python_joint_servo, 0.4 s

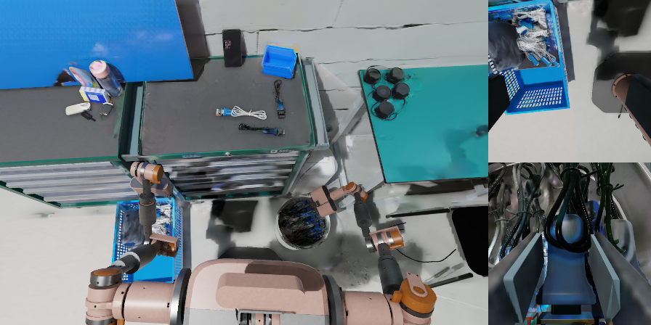R joints 134 -75 -122 -14 71 80 -133, 417 -296 371, -23 56 -80, 93 38 0, 30. L joints -107 -93 98 -121 -1 141 -9, 374 412 700, -6 -1 -100, 0 -100 1, 78. Camera 73 31 1863, 38 2 -93, 4 -100 0
right.servo_j([2.342, -1.306, -2.122, -0.251, 1.234, 1.395, -2.320])
right.gripper.move(0.030)
left.servo_j([-1.867, -1.619, 1.711, -2.112, -0.010, 2.466, -0.155])
left.gripper.move(0.078)

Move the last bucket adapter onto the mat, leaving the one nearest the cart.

right.servo_j([2.198, -1.201, -2.075, -0.824, 1.212, 1.519, -1.906])
right.gripper.move(0.000)
